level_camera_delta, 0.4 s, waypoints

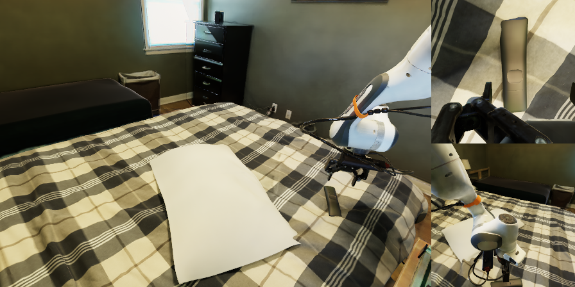R 545 579 699, 0 100 0, -95 0 31, 88. Camera 747, 3 51 86, 100 -6 0

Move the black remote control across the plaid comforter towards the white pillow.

R516601519500493500500
